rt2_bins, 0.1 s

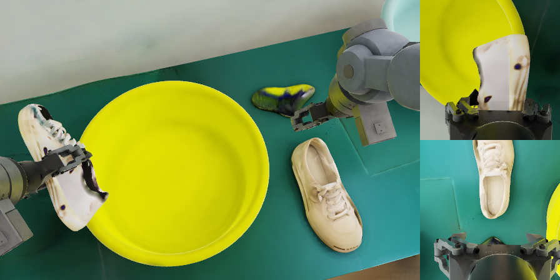R 480 -263 180, 22 -1 -98, -17 98 -5, 103. L 408 213 221, 45 -25 -86, -32 85 -41, 83. Camera 106 -12 943, 42 -3 -91, -8 -100 0

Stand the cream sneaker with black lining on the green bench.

0 128 128 128 128 128 128 0 126 138 128 120 125 130 153
